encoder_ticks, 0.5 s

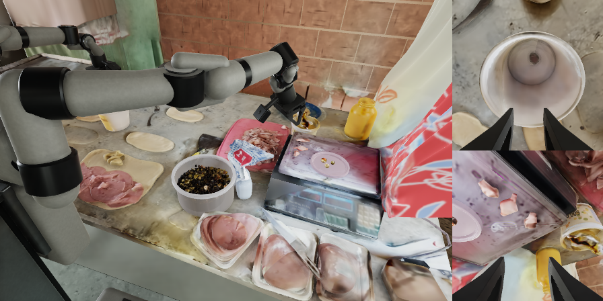R joints -78 51 -58 -35 -54 -54 -43, 506 -538 222, 28 -31 -91, 75 66 0, 38. L joints 45 163 61 -74 55 -8 -79, 568 233 190, -1 -7 -100, -95 30 -2, 26. Camera -285 -588 681, 75 26 -61, 33 -94 0
1166,2631,1386,1647,1431,1429,1560,38,2557,3905,2741,1207,2672,1958,1146,26

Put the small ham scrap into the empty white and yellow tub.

1170,2612,1425,1671,1402,1410,1547,40,2566,3909,2739,1221,2686,1953,1132,27
